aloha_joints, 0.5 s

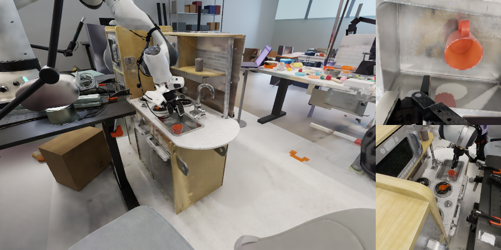R joints 12 65 -34 -104 98 148 -103, 559 -238 45, 27 5 -96, -18 98 0, 79. Camera 186 -949 447, 46 74 -49, 85 -53 0
[0.214, 1.134, -0.587, -1.822, 1.714, 2.577, -1.796, 0.91]

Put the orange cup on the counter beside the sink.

[0.239, 1.127, -0.598, -1.848, 1.658, 2.577, -1.740, 0.91]
